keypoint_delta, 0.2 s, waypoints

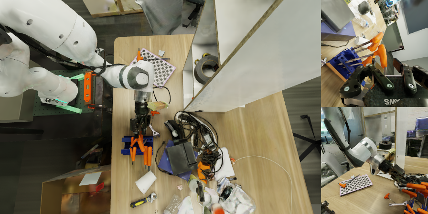R -100 693 8, -9 38 -92, -46 -84 -30, 51. Camera 947, 0 98 21, 100 0 0

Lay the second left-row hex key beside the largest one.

R497499500499496500502504502
